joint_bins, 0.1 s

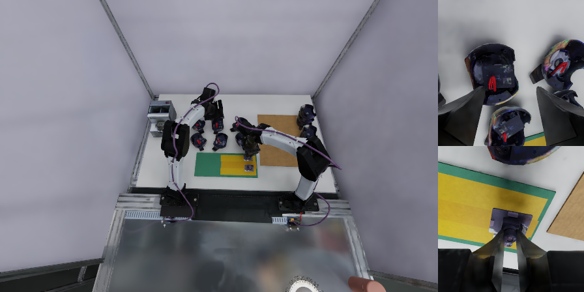R joints 44 104 75 -50 4 30, 245 -60 68, 19 9 -98, 24 -97 -4, 15. L joints -17 118 94 -29 7 -25, 476 122 104, 53 -29 -80, -1 -94 33, 64. Camera -182 57 966, 47 5 -88, 4 -100 -3

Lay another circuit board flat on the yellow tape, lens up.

128 128 127 129 128 128 0 128 128 127 129 129 128 190
